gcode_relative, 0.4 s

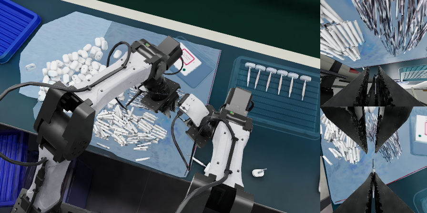R 350 -114 66, 20 54 -82, 93 -37 -2, 6. L 368 -51 64, -18 -39 -90, 92 -40 -1, 20. Camera 75 -115 890, 34 11 -93, 30 -95 0

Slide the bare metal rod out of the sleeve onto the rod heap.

T1 G91 G1 X0.0 Y0.0 Z0.0 A0.0 B0.0 C0.0 S2.3
T2 G91 G1 X-4.0 Y-9.7 Z-4.6 A-0.2 B0.0 C0.0 S19.7
